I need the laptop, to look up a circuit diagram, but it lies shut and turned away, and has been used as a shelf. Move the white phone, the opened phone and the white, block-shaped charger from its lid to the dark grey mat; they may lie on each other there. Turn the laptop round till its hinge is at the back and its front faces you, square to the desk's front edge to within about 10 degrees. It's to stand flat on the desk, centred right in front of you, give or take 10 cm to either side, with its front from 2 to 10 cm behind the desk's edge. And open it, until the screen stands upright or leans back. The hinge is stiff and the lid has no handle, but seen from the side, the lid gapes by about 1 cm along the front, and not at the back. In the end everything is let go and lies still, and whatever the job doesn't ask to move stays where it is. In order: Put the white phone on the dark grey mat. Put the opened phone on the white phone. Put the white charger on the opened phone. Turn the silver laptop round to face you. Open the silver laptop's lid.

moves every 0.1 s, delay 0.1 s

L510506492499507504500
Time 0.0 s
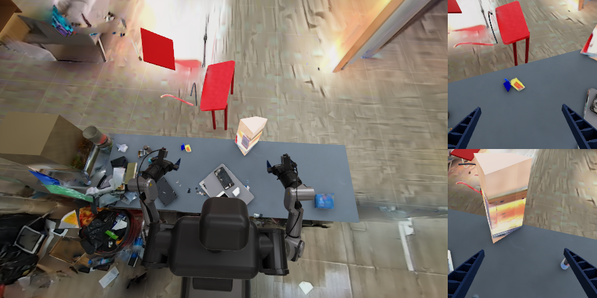C568 R572778349483556581598499521101e576770236 L419783355528558576594498467101e409774249

L521512485499513508500
L525516481498516509500e478492484
L525516480498516509500e472488485
L523517480498516510500
L526516480498516509500
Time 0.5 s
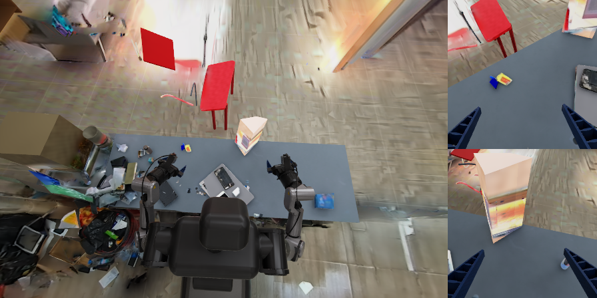C568 R572778349483556581598499521101e576770236 L429789348537564567583510445101e402771245

L525516480498516509500e478487497
L525516480498516510500e473484499
L524517480497516510500
L526515481498516509500
L525514482499516509500e484488510
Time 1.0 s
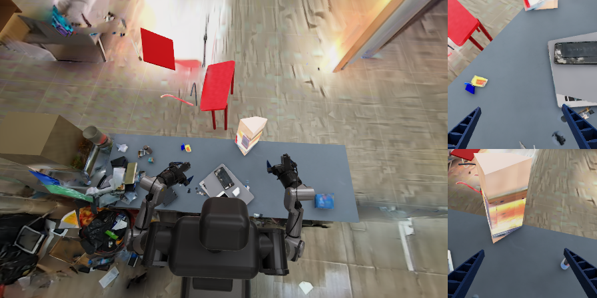C568 R572778349483556581598499521101e576770236 L442797338542573553561520423101e394766244

L526514481499516510500e482485514
L525514481498516510500
L526513481498517509500
L525513483499517509500e493490523
L525514482499516509500e493488526
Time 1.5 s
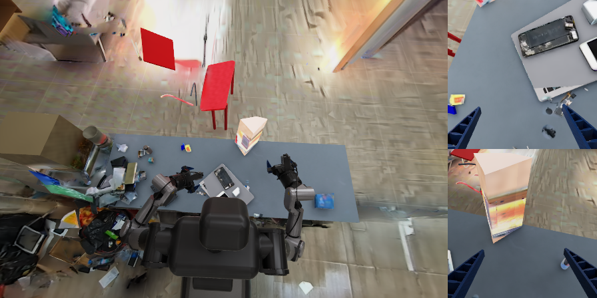C568 R572778349483556581598499521101e576770236 L455805328542582538532525409101e390762252

L524514482499516510500
L526514481498517510500
L526513482499517509500e507494532
L525513483499516509500e507491534
L523514483499516510500
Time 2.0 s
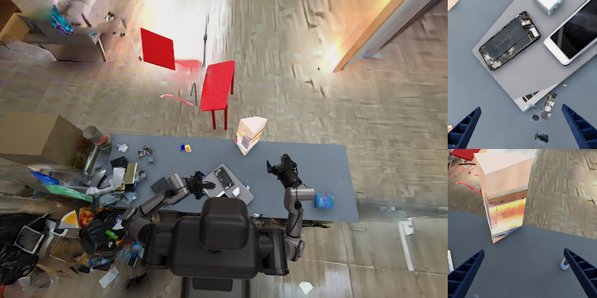C568 R572778349483556581598499521101e576770236 L467812318537590524500526403101e391759266

L525514483499516509500
L526514482498517509500e521496533
L525514482498516509500e523492536
L523513484499516510500
L524514483499517510500
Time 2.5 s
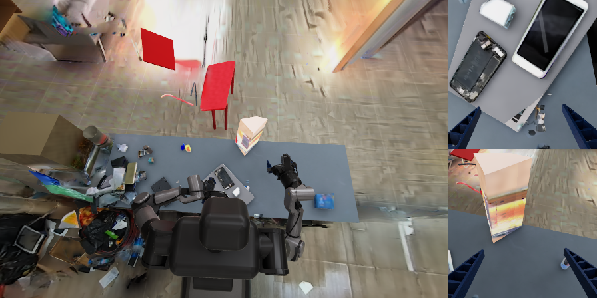C568 R572778349483556581598499521101e576770236 L479820309526596512468520407101e402758281

L525514483499517509500
L524514483499516509500e536488530
L521513485499515509500e536487527
L518510488500513507500
L515508490500510506500
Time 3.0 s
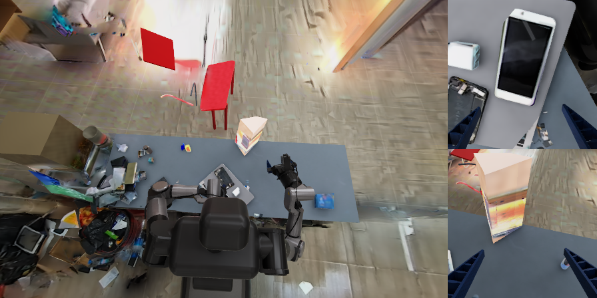C568 R572778349483556581598499521101e576770236 L490827300513599504443511419101e419756293

L508505494500505504500e517488514
L506504496500505503500e515485515
L506504498500506503500
L508504496500505503500
L506503496500504502500e515488510
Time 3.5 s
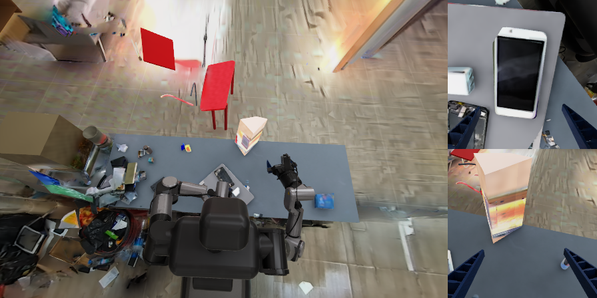C568 R572778349483556581598499521101e576770236 L496830296506600502432506427101e430751298

L504503496500504502500e514483512
L503502500501503503500
L505503498500503502500
L505503498500503502500
L503502498e513483510
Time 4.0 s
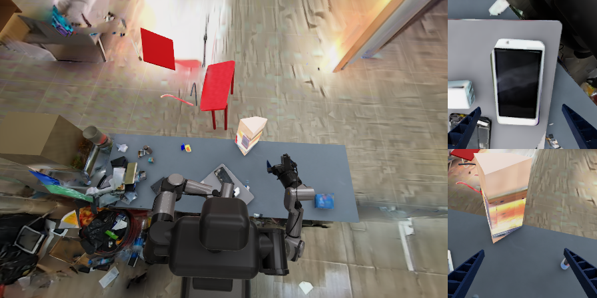C568 R572778349483556581598499521101e576770236 L498831294503600501428503431101e436748301

Le509482510
L499499504
hold
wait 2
L502511501
L504522502
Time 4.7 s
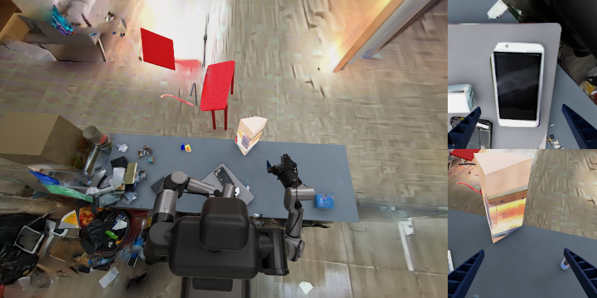C568 R572778349483556581598499521101e576770236 L499832294502600502427503432101e439744303

L503525500
L502522499e510501499
L501516498e509497501
L500510501
L500505500500501500460
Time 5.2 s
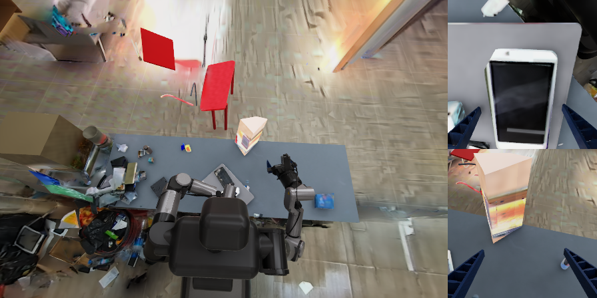C568 R572778349483556581598499521101e576770236 L501842294502600502427502432101e443746302

L500502499499501500460
L500501499499500500460
L500501499500500500460
L500501499500500500460
L500501499500500500460
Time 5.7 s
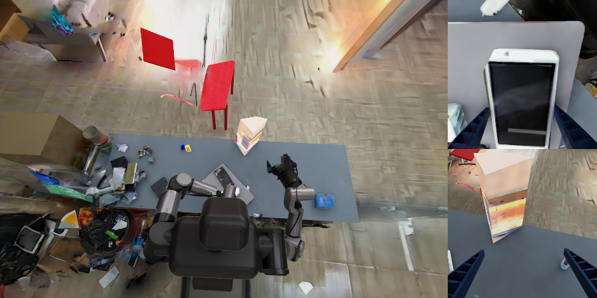C568 R572778349483556581598499521101e576770236 L501843295502600501426502432079e442745302

L493489500
L487478501
L478479506
L471487508
L465491508e470482508
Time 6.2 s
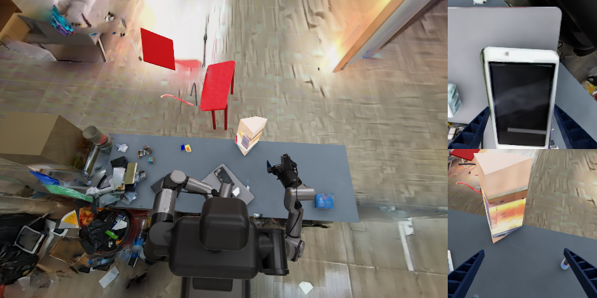C568 R572778349483556581598499521101e576770236 L493837295502600501427502432079e436742304

L478495504e482484506
L478496505
L471496506
L464497508
L477498503
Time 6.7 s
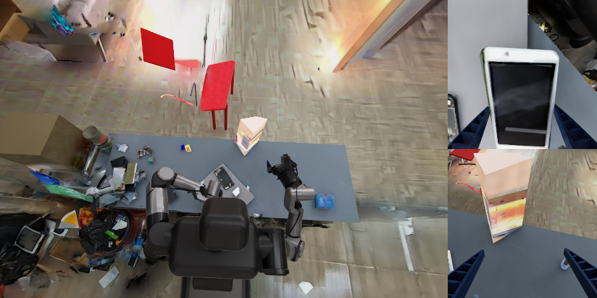C568 R572778349483556581598499521101e576770236 L478835299502600502427502432079e422735306

L477499503
L471499505
L463500506
L477500502
L477500503
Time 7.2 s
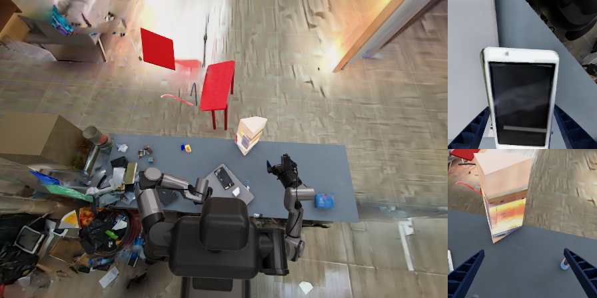C568 R572778349483556581598499521101e576770236 L463835302501600502427502432079e408730304

L472499505
L463500506499500501490e469494485
L477500503e479499488
L478499503
L472498506
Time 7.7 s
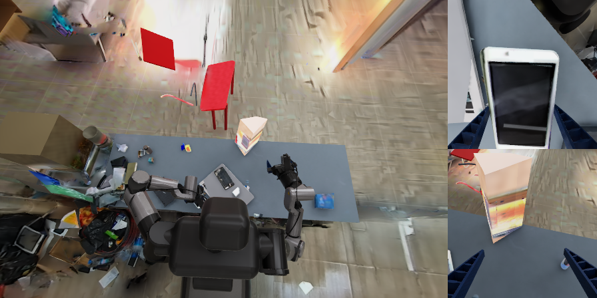C568 R572778349483556581598499521101e576770236 L449835304501600500426501433079e397727299

L464499506
L476500502
L477500503
L471500505
L462500507e480493481
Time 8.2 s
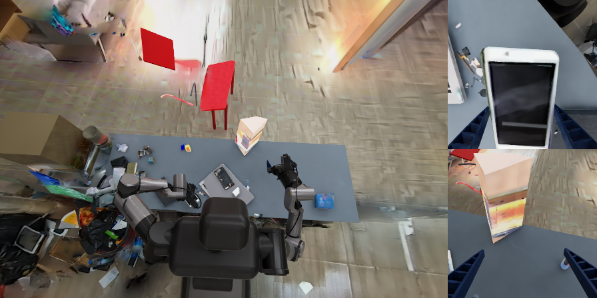C568 R572778349483556581598499521101e576770236 L435834307502600500426502433079e388722293

L476500504e486498486
L477500504
L472499506
L462500508500499502490
L476500504
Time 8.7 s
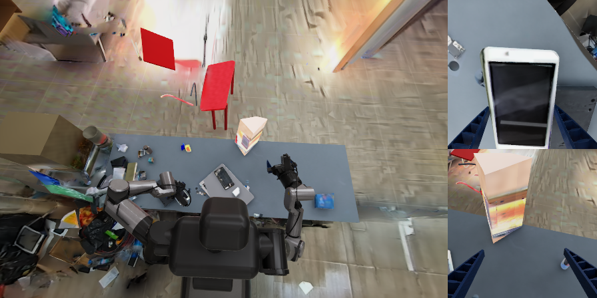C568 R572778349483556581598499521101e576770236 L420834310501600500426501433079e381718286

L477501504
L471503505
L462504507
L475502504
L478504504e495503492
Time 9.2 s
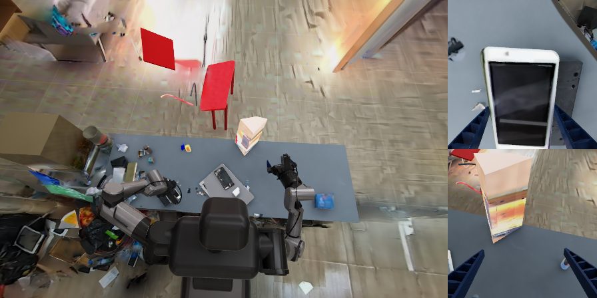C568 R572778349483556581598499521101e576770236 L405836313500600500426500433079e377715282

L478507504e496505492
L477507505
L483505504
L486504504
L491502502
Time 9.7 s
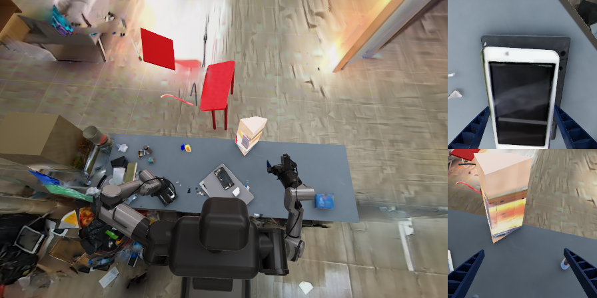C568 R572778349483556581598499521101e576770236 L395839314500600500426500433079e376716279

L496505501
L499507500
L500507499
L500506500
L500506501
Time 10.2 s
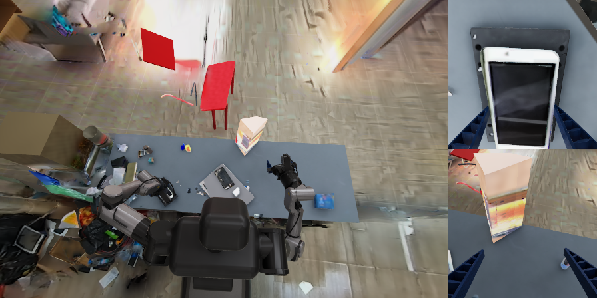C568 R572778349483556581598499521101e576770236 L393841315500600500426500432079e376718280

L500507500
L500507499
L500504499
hold
hold
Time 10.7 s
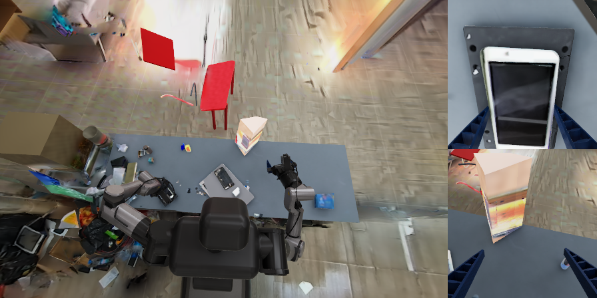C568 R572778349483556581598499521101e576770236 L393844315500600500426500432079e377720280

hold
L501500501500500500517
L500500501500500500517
L500499500500500500513
hold
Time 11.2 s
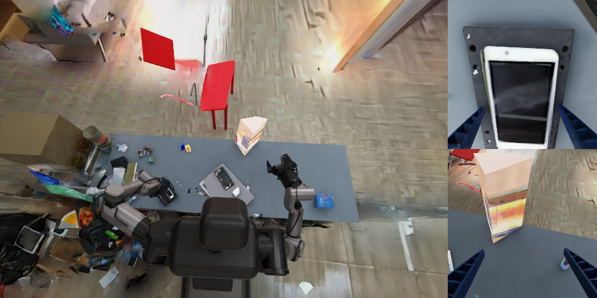C568 R572778349483556581598499521101e576770236 L392844315500600500426500433093e377719280

hold
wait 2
L505487501
L510475502
L522476508501502500500
L530482509
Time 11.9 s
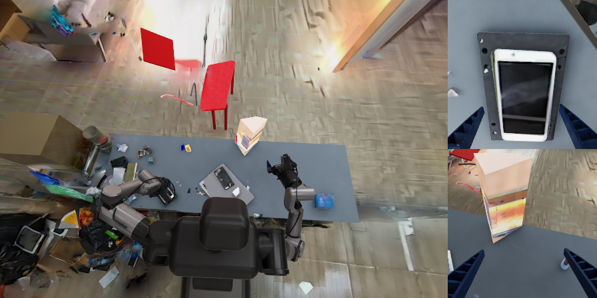C568 R572778349483556581598499521101e576770236 L395838315500600500426499432094e376716280

L535485509501502500500
L522490507
L524494507501503500500
L529495507
L539494509501503499500e510511512
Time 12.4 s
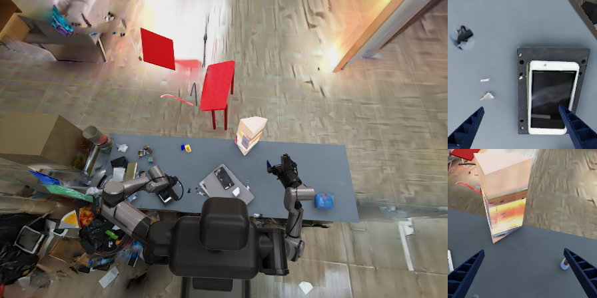C568 R572778349483556581598499521101e576770236 L409833318499600500425499434094e379716284

L523496507e506508506
L524500504
L529502504500501500500
L538500509501503500500
L523499507
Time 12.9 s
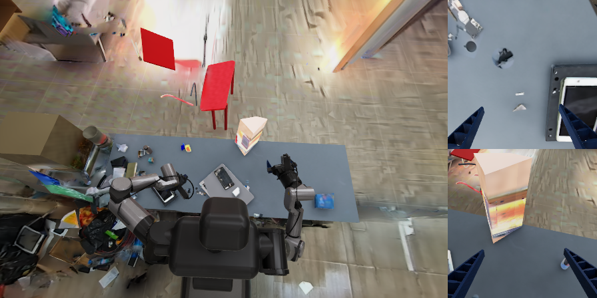C568 R572778349483556581598499521101e576770236 L424832321499600501423500436094e385720290

L523499508501502500500
L528500508
L538500509501502500500
L523500507e512511507
L523499507501502500500e512511506
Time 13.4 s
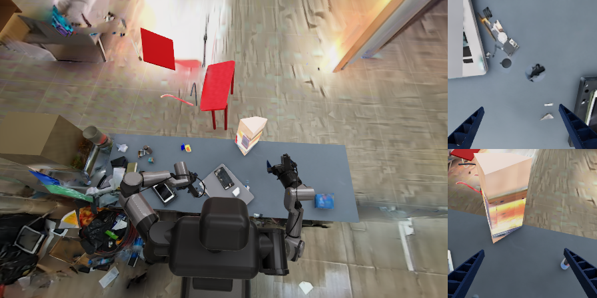C568 R572778349483556581598499521101e576770236 L439831324499600503421500438094e394725297

L528501506
L537501507501502499500
L523500507
L523500507
L529500508501501501500
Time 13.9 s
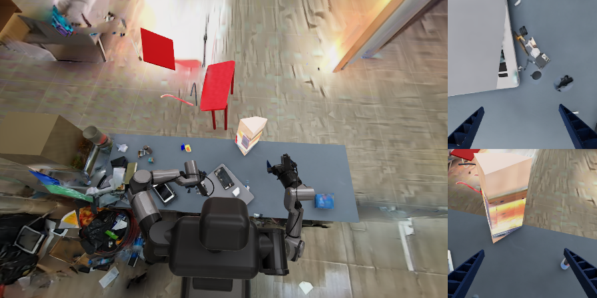C568 R572778349483556581598499521101e576770236 L452832327499600504420501440094e403730301

L538499509
L523499506
L523499506501502500500
L529500508
L537500508501502500500
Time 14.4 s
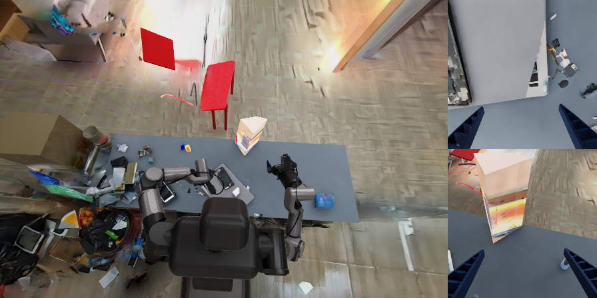C568 R572778349483556581598499521101e576770236 L467832330498600505419501442094e415733305

L523500506
L523499506500501500500
L528500508501502501500
L534499508
L523499505
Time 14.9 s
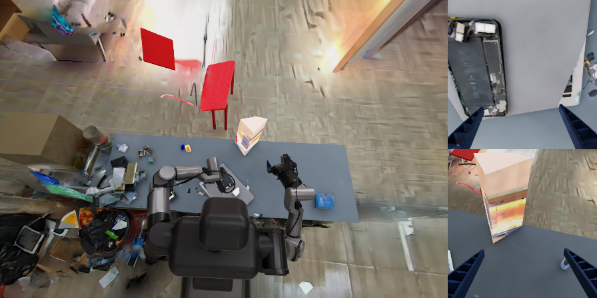C568 R572778349483556581598499521101e576770236 L482832333498600506417502444094e429735307

L518499505
L517500505500501500500
L516499504
L512499504
L510500503
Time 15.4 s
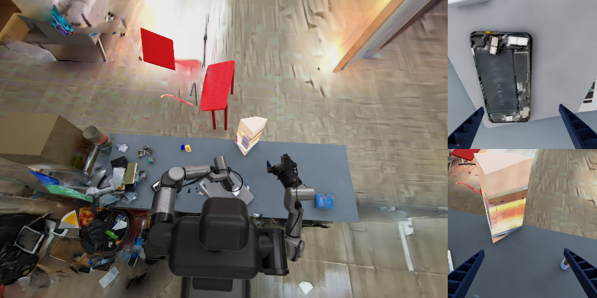C568 R572778349483556581598499521101e576770236 L491832335498600506416502445094e438736307

L508500502501501500500
L507499502
L507499503e510495501
L507500502e511495501
L506500503
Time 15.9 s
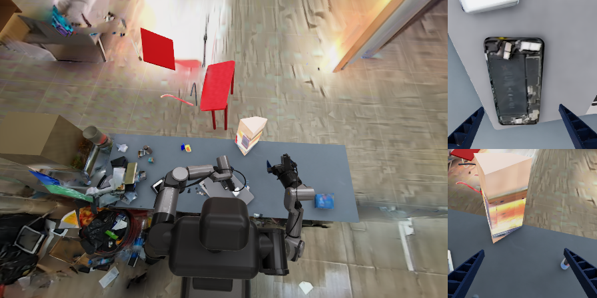C568 R572778349483556581598499521101e576770236 L495832336498600507416502446094e443736307

L504500502
L502500501
hold
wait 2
L501510500500501501500
L500520500
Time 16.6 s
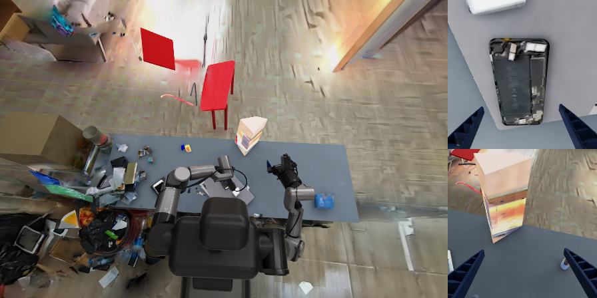C568 R572778349483556581598499521101e576770236 L496833337498600507416502446094e445736306

L499523498500501500500
L498521498
L499516498
L499512498
L499506499500500500460
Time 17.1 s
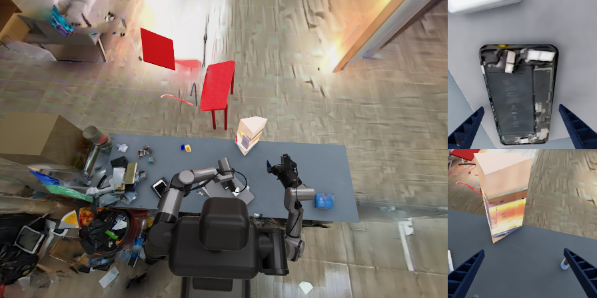C568 R572778349483556581598499521101e576770236 L496842337498600507415502447094e449740304

L499503499500500500460
L499501499499500500460
L499501499499500500460
L499501499500500500460
L500501499500500500460
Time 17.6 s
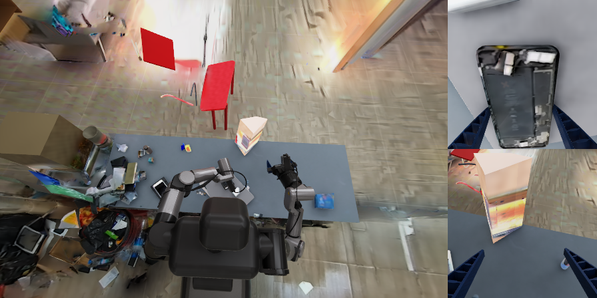C568 R572778349483556581598499521101e576770236 L496842337498600507415502447077e448740304

L494489498
L489477497
L479477498
L472483496
L466487495
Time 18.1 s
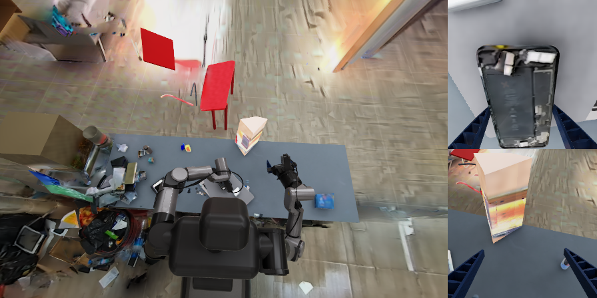C568 R572778349483556581598499521101e576770236 L490836335499600507415502447077e439736307

L478493496
L477497495
L471496493
L463496493
L478498495500499500490
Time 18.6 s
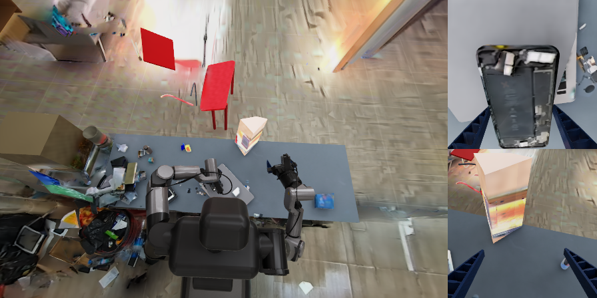C568 R572778349483556581598499521101e576770236 L475832332498600507415502447077e424732308

L478500495e479501495
L472499493
L463500492500499501490
L478499495
L478500494499499500490
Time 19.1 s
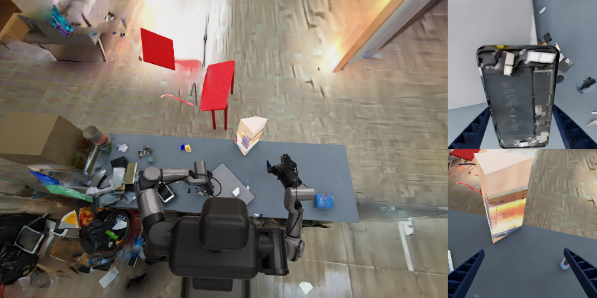C568 R572778349483556581598499521101e576770236 L461832329497600507416502446077e410730305

L472499493
L463500493500498501490
L478500495
L478500494e481500488
L472499493e475498484
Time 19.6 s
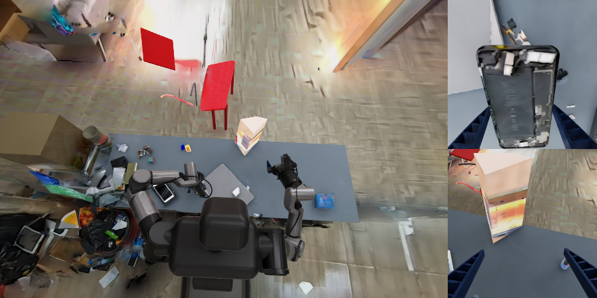C568 R572778349483556581598499521101e576770236 L448832326497600507417501445077e400727300

L463500492
L479499496
L479500495500499500490
L472500493
L462500491499498501490
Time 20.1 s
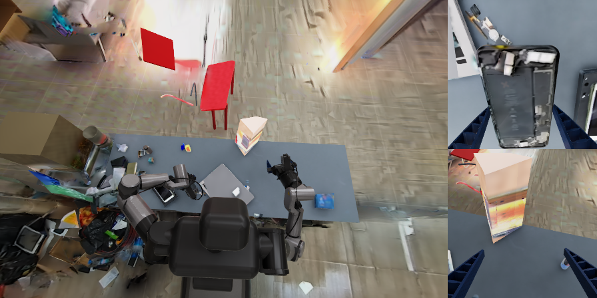C568 R572778349483556581598499521101e576770236 L434832323497600507417501444077e390725294

L477500494
L479500495
L472500493
L463500491500498501490
L478500493
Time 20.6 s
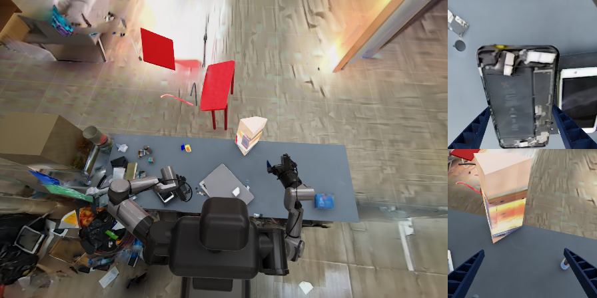C568 R572778349483556581598499521101e576770236 L418832320496600506418500443077e381720286

L479502494e489498486
L472504493e487497482
L463505492500498500490
L477502496
L480505496
